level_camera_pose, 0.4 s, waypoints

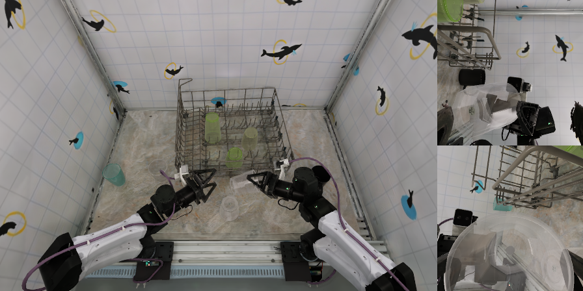R 113 762 375, -86 27 43, 36 92 15, 82. L -32 734 370, 81 4 58, 2 -100 3, 95. Camera 971, -1 82 57, 100 2 0
R528690344414527543536592515082 L492683343581504558502400503095

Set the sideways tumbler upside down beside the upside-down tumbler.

R524682346412504548506600504076 L492683343581502558502400502096
